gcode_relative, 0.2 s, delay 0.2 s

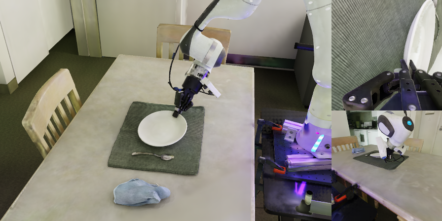R 541 -43 51, 34 66 -67, 35 57 74, 7. Camera 349 1113 892, 16 -80 -57, -98 -21 1

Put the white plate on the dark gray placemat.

G91 G1 X-0.4 Y0.0 Z-4.6 A-0.1 B-0.1 C-0.2 S0.0
